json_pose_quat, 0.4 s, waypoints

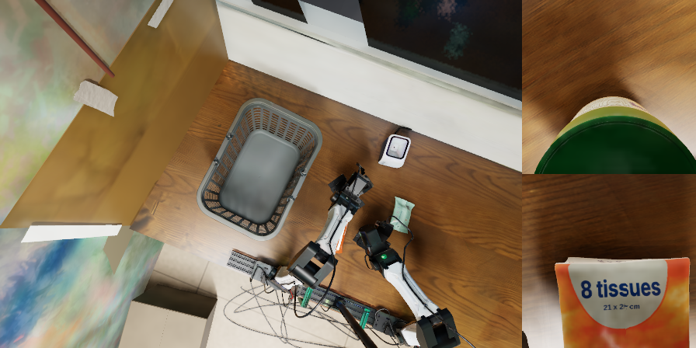R 283 -26 39, 34 -5 -94, -16 -99 -1, 75. L 407 124 87, 32 -21 -92, -55 -83 0, 89. Camera 180 396 1390, 13 5 -99, 37 -93 0
{"right": {"position": [0.283, -0.026, 0.039], "rotation": [0.011, 0.981, -0.082, 0.176], "gripper": 0.075}, "left": {"position": [0.407, 0.124, 0.087], "rotation": [0.056, 0.939, -0.283, 0.186], "gripper": 0.089}}

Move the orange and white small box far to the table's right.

{"right": {"position": [0.283, -0.028, 0.021], "rotation": [0.024, 0.983, -0.076, 0.167], "gripper": 0.070}, "left": {"position": [0.401, 0.124, 0.068], "rotation": [0.055, 0.944, -0.275, 0.172], "gripper": 0.084}}
